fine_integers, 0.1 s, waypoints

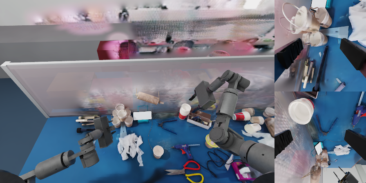R 635 -377 246, 8 32 -94, -99 10 -6, 95. L 512 173 171, 65 -23 -73, -76 -27 -59, 68. Base. Camera 59 0 960, 71 1 -71, 0 -100 -1
63496,-37718,24602,-19247,20974,2613,9506,51192,17289,17086,-20882,17207,-10091,6771,0,0,0

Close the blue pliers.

64659,-29722,14989,-19239,20974,2614,9566,51142,17325,17093,-20895,17220,-10102,6711,0,0,0
